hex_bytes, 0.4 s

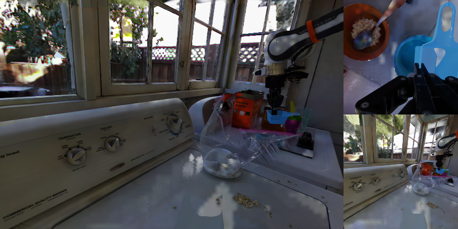R 488 157 749, 16 98 -7, -19 -4 -98, 2. Camera 313, 2 26 97, 100 -7 0

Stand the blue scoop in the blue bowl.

7697D6938800800800FEE
